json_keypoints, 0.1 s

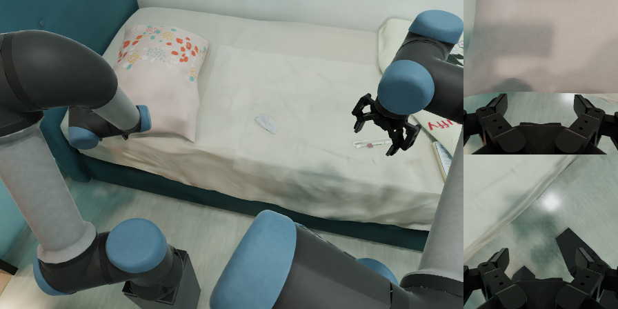R 323 -250 312, -2 -1 -100, -68 -74 2, 85. L 422 563 27, 21 4 -98, 23 -97 1, 85. Camera -194 1 864, 59 11 -80, 19 -98 0
{"right": {"points": [325.8, -248.9, 432.1, 358.9, -211.6, 311.0, 287.8, -288.9, 313.3]}, "left": {"points": [397.1, 557.6, 144.4, 434.7, 511.7, 27.6, 410.1, 613.7, 26.8]}}

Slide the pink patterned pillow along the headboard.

{"left": {"points": [408.1, 577.8, 143.8, 442.8, 530.2, 26.8, 422.7, 633.1, 26.0]}}
